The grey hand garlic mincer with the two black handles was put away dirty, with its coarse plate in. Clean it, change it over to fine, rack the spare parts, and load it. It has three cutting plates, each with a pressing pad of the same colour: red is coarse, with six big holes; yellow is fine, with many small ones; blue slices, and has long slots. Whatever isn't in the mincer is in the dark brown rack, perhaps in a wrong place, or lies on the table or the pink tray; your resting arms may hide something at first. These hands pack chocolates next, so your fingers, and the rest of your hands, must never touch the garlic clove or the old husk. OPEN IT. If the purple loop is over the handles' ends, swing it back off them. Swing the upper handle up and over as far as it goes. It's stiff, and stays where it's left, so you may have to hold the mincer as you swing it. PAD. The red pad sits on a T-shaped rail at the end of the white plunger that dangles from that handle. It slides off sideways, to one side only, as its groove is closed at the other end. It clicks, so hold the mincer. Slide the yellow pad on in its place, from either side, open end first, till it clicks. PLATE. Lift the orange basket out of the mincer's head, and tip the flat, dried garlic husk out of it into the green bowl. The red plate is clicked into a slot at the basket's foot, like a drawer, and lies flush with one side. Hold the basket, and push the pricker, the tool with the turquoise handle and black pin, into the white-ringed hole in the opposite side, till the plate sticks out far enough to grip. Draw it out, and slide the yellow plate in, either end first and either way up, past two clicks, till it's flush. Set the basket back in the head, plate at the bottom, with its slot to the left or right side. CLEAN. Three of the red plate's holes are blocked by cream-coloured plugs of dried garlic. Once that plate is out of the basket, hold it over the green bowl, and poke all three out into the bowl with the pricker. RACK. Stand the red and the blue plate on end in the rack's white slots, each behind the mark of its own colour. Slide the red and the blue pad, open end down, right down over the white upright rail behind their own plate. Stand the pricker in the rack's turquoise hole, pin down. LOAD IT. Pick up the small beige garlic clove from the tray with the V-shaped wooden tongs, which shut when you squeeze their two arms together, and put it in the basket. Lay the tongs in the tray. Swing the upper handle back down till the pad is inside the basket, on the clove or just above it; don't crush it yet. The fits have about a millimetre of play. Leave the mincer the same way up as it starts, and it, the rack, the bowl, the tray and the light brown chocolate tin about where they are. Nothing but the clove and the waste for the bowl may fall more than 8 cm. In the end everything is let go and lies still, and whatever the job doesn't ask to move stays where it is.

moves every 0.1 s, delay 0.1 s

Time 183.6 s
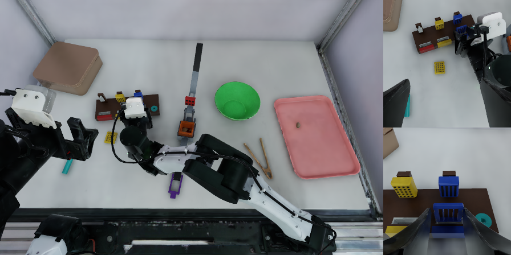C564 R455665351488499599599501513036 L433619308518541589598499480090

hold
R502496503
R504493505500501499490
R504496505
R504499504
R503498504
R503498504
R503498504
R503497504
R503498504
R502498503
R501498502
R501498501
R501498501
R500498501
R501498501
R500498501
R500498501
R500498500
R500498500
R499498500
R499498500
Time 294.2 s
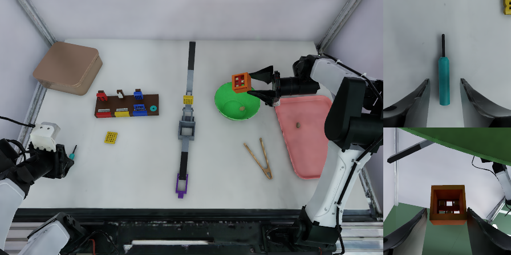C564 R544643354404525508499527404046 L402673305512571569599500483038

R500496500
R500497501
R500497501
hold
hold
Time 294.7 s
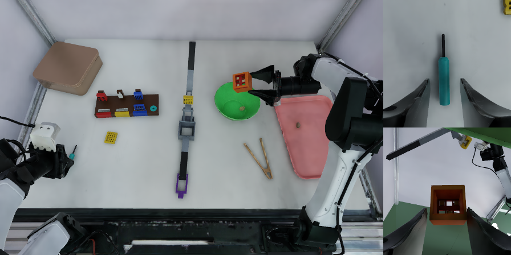C564 R544641354403525508499528404046 L402673305512571569599500483038

R500502500
R500502500
R500502500
R500502500
R500502500
R500502500
R500502500
R500502500
R500503500
R500503500
R500502500
R500502500 L501504505
R500502500 L501507508
R500502500 L500509510500500499500
R500503500 L501510510
R500502500 L501509510
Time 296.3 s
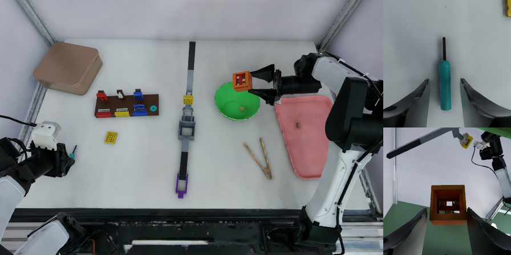C564 R544641354403525508499528404046 L402675306513571569598499483038

R500502500 L502508510
L502508508
L501510507
L501509505
L501509502
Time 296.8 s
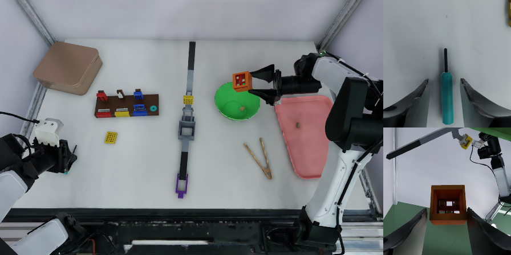C564 R544641354404525508499528404046 L402676310514570570598499482038

L501507499
L502506498
L503507497
L503507496
L503507496
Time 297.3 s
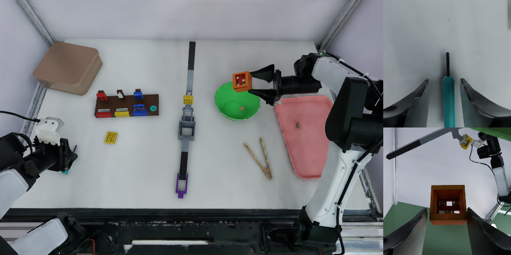C564 R544641354404525508499528404046 L402677311513570571598500482038

L501505497
L501503498
hold
hold
hold
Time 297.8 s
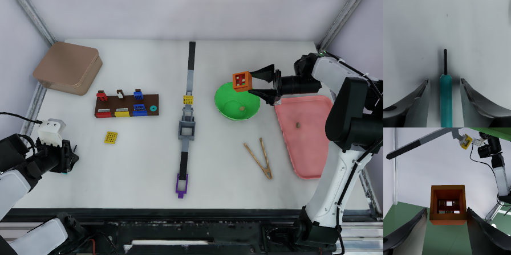C564 R544641354404525508499528404046 L402678310512571569599499483038

hold
hold
L500499501501501500468
L500499501501501500468
L500499501501501500478
L500499500501501500492
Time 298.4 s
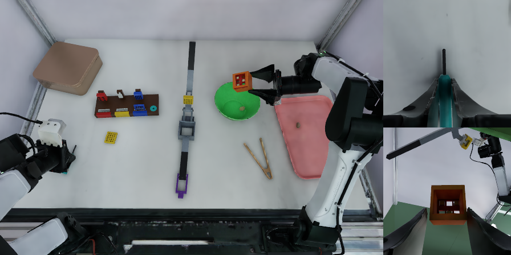C564 R544641354404525508499528404046 L402678310512571569599499483014

L500499500501501500492
L500499500500500500492
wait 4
R498494498500499499490 L501488501501501500490
R496486497501498498490 L501477501
R493485492502496494490 L509473506502508503490
R491485487503493490490 L515472512503515506490
R488487481504490486490 L531474520504528511490
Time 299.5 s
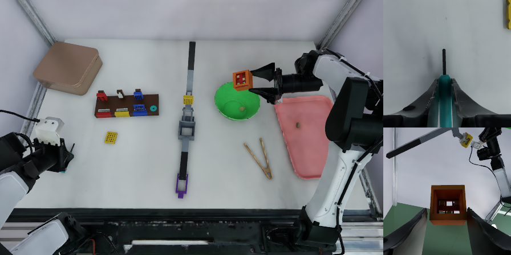C564 R544640354404527507501528404046 L403674311513570571598501481014

R484486476505488484490 L543477523505537515490
R482485472507486481490 L553472526509545519490
R481484468508485478490 L557469527512548521490
R479483466510483474490 L542475520510537517490
R477483463512481471490 L527482513507526512490
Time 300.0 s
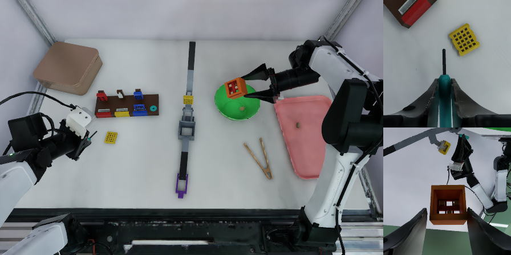C564 R538638347411546495520529407046 L422665320534567566576522438014

R479486466512482472490 L510492506503513507490
R483490469511484474490 L505496503501508504490
R492494479508490481490 L505496503500506502490
R500497487506495487490 L505495503500505501490
R504497493504498492490 L519489506503513504490
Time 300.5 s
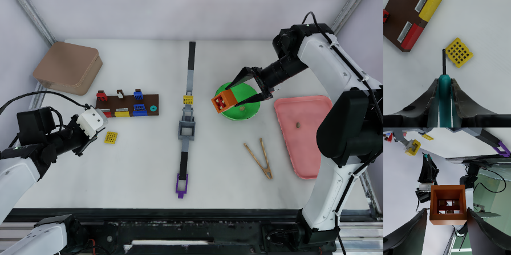C564 R529635337429569485547530417046 L426663321538567563564530429014

R504495496504499495490 L533483509507522507490
R498493492507497492490 L552475510511534511490
R492492489510494489490 L561471509514540514490
R478492478517488479490 L548477506512533511490
R466494469522483470490 L532484504508523508490
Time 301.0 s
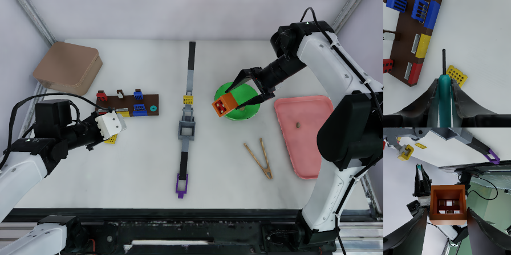C564 R529635335437576486553529421046 L442656323551565555534543417014

R472497475520487474490 L512493502504511505490
R485500486515493481490 L506496502502506503490
R501505502509501488490 L505495502501504502490
R510510510505504492490 L505495502501504501490
R506509509504503494490 L515491501503509503490
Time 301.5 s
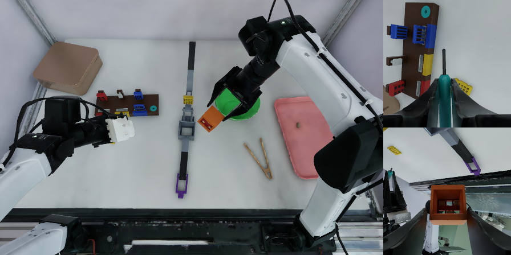C564 R518632324458590491573528438046 L446655324555565552521549415015

R503507507503503496490 L524487500505514504490
R494507500508500492490 L547478495511527507490
R486507495513497488490 L563471491516537510490
R473507487522492482490 L571469485519542510490
R461505481530489478490 L569469481520542510490
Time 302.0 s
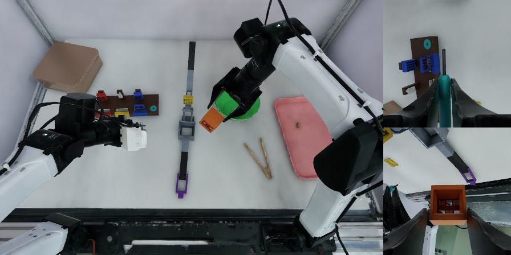C564 R516635323469595497578524443046 L465648321566563540489561421015

R458506484535489477490 L554476483517534508490
R461508491538492478490 L544480485514528507490
R478508506529498485490 L525488492509518505490
R493505516521503491490 L513493497505510504490
R503500521513506496490 L505496500502505502490
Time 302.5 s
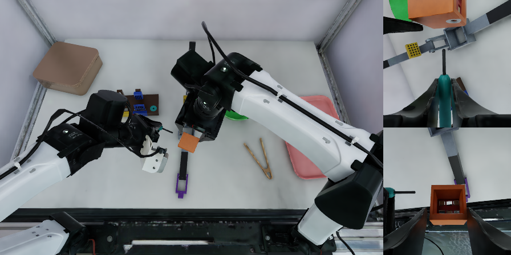C564 R500638311487597522592520467046 L480642316573563528462570440015

R506499520510506498490 L503496500501503501490
R504500514507504499490 L504495501
R502500511506503499490 L504495501
R502499508504503500490 L503495501
R501498506503502500490 L503498499
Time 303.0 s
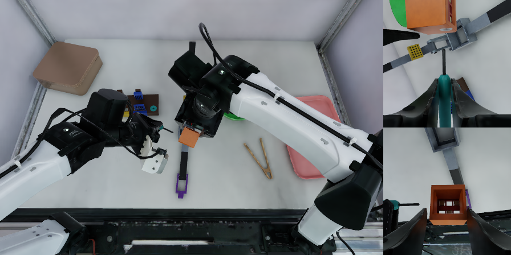C564 R501638315491595530591520465046 L480641316573563527460571442015

R501498503 L502500498
L501500498
hold
hold
hold
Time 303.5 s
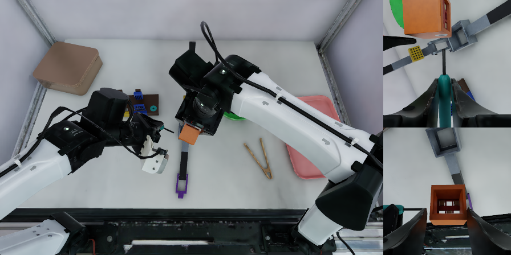C564 R502637317491594533591521464046 L481641315573563526459570442015

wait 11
L503500499
L506501498
L508501497
L507501498
L504501502
L501501504501496499490
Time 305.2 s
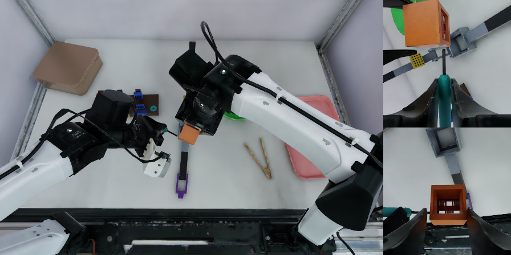C564 R502637317491594533591522464046 L483641313574563523457570443015

L499501506501496500490
L498502505501496500490
L497503505500496500490
L498503505500496500490
L497504504500497501490
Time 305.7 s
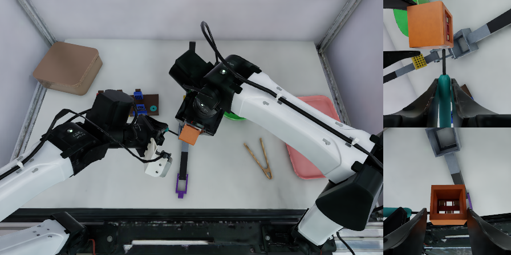C564 R502637317491594533591521464046 L484640314575562524459571443015

L497505503
L498505501
L498505500
L498504499
L499503498
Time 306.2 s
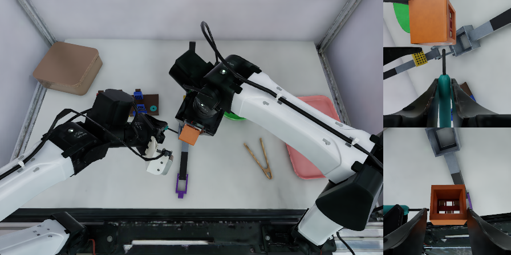C564 R502637316491594533591521464046 L484640315574562526460571443015

L499503498
L499503498
L499502499
hold
hold
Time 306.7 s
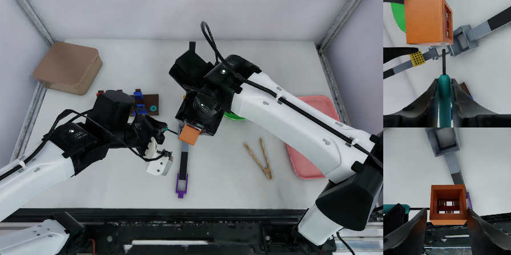C564 R502637316491594533591521464046 L483641315573563526459571442015

hold
L501500499
L502500498500499499490
L503501497
L505501497
L506498497
L507497499
L508497498
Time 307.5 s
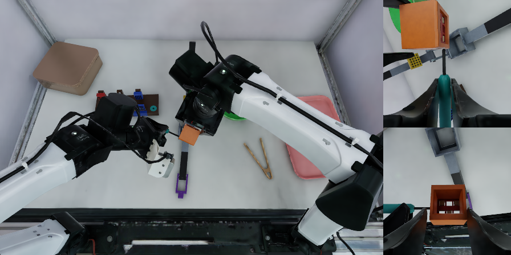C564 R502638316491594532591521464046 L484642313573563525459570441015

L509498498
L509498498
R497499502 L510498498
R497499503 L512499497
R497499503 L509501497
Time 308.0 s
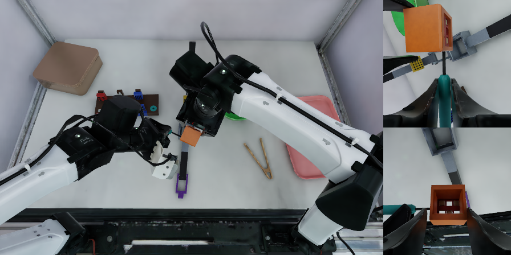C564 R503638316492595531591520463046 L486642313573563527460571442015

R497499503 L510501497
R497499503 L510501496
R498499502 L509501497
R499500501 L506501498
L504500499
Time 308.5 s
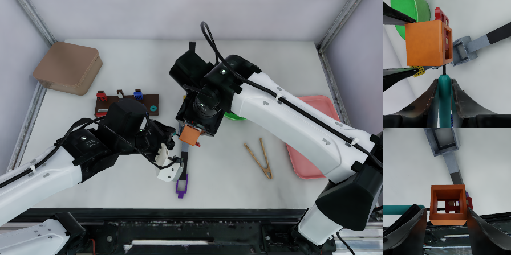C564 R502638316491594532591521464046 L489643312573563527460571442015

L503500499
L503500499
L503500499
L503500499
hold
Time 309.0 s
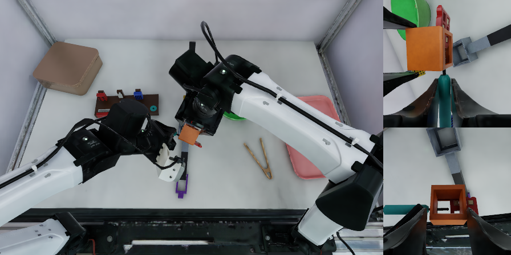C564 R501637317490594533591522464046 L490643312573563527460571442015

hold
hold
hold
R510495501502499501490 L491498504
R519490503504497501490 L482496508500500501490
R531483504508494502490 L474494512
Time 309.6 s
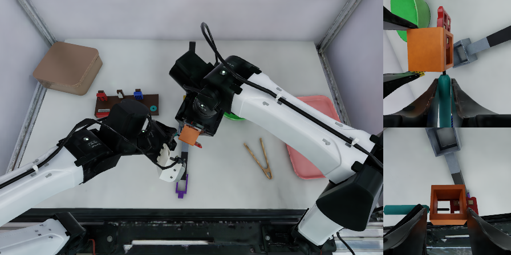C564 R502638316490594533591522464046 L490643312573563527461571441015

R538476506511492503490 L469491512
R548467506516489504490 L476494506497498502490
R552462505519485505490 L489490502496498500490
R548468503519484503490 L513490499490488499490
R540475502518484501490 L529492500484477498490
